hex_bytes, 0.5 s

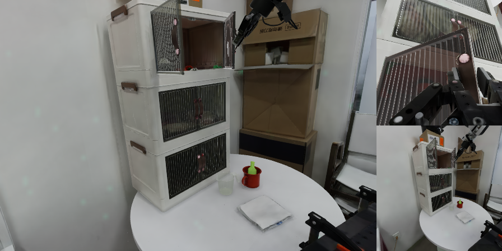R 189 -75 823, -55 78 29, -46 1 -89, 28. Camera 601, -2 28 96, 100 6 0

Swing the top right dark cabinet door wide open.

9DB5AC68E56E8004C1FFE
